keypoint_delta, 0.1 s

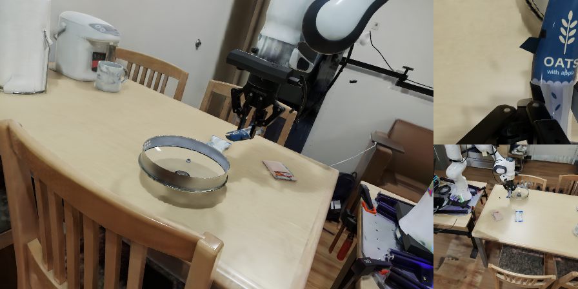R 136 215 672, -1 100 0, -85 -1 52, 28. Camera 363, 10 37 92, 96 -27 0

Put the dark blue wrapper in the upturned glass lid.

R421514453491499505518500498
